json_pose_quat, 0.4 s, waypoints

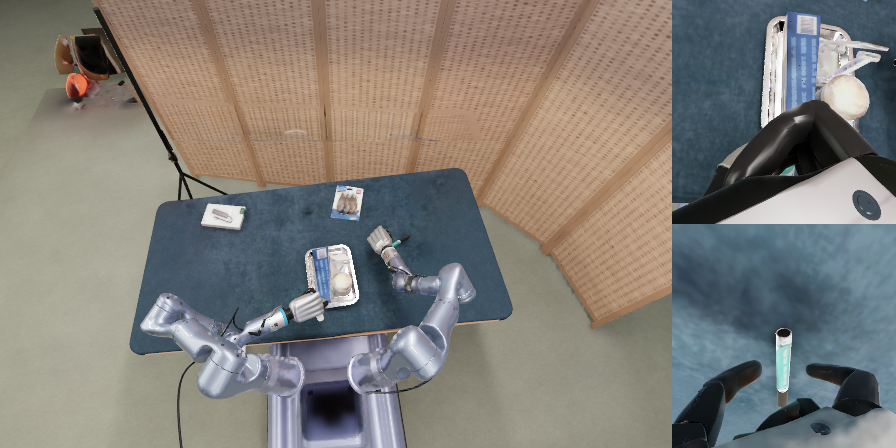R 504 -241 45, 19 -34 -92, 87 48 0, 38, tips 15 94 114, 5 125 141, -6 83 88, -24 75 84, -40 78 72. L 265 38 133, 55 -11 -83, 13 -97 21, 22, tips -17 95 112, -5 116 141, 6 79 94, 21 77 76, 36 81 62. Camera -162 -35 1337, 52 -1 -85, -5 -100 -2
{"right": {"position": [0.504, -0.241, 0.045], "rotation": [0.172, 0.498, 0.844, -0.099], "gripper": 0.038, "thumb": [0.015, 0.094, 0.114], "index": [0.005, 0.125, 0.141], "middle": [-0.006, 0.083, 0.088], "ring": [-0.024, 0.075, 0.084], "little": [-0.040, 0.078, 0.072]}, "left": {"position": [0.265, 0.038, 0.133], "rotation": [0.085, 0.951, 0.095, 0.281], "gripper": 0.022, "thumb": [-0.017, 0.095, 0.112], "index": [-0.005, 0.116, 0.141], "middle": [0.006, 0.079, 0.094], "ring": [0.021, 0.077, 0.076], "little": [0.036, 0.081, 0.062]}}

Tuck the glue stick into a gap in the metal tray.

{"right": {"position": [0.504, -0.240, 0.045], "rotation": [0.171, 0.498, 0.844, -0.099], "gripper": 0.035}, "left": {"position": [0.279, 0.011, 0.154], "rotation": [0.081, 0.885, -0.035, 0.457], "gripper": 0.011, "thumb": [-0.017, 0.095, 0.113]}}
